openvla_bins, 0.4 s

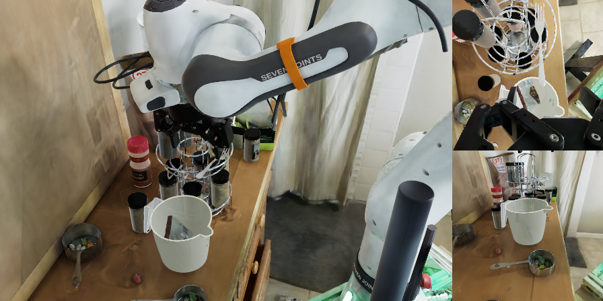R -57 1 926, 7 65 76, 93 22 -28, 87. Camera 797, 0 -81 -59

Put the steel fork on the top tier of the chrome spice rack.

128 128 128 128 127 129 255
